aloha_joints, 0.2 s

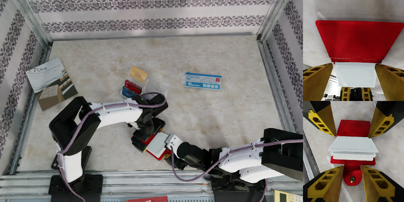R joints 72 75 8 22 12 14, 120 -60 16, 43 59 -69, 81 -59 0, 37. L joints -53 109 66 -45 13 -103, 174 16 23, -15 -16 -98, 77 -63 -2, 90. Camera -159 -12 942, 49 2 -87, -1 -100 -4
[-0.925, 1.901, 1.156, -0.788, 0.232, -1.804, 0.97, 1.263, 1.312, 0.141, 0.380, 0.218, 0.236, 0.40]

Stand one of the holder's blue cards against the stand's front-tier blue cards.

[-0.897, 1.891, 1.154, -0.790, 0.242, -1.782, 0.97, 1.263, 1.312, 0.141, 0.380, 0.218, 0.236, 0.31]
